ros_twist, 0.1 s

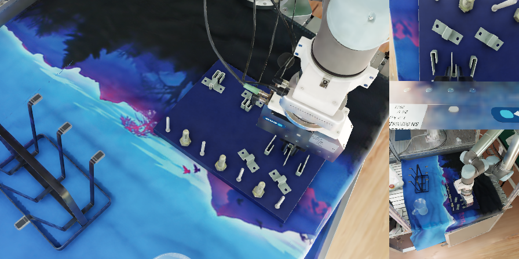R 294 310 31, 0 0 -100, 25 -97 0, 9. Camera 704 390 725, -39 -30 -87, -68 73 5

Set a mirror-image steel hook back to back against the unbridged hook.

twist: {linear: {x: 0.000, y: -0.002, z: 0.046}, angular: {x: 0.00, y: 0.00, z: 0.00}}
gripper: {position: 0.004}
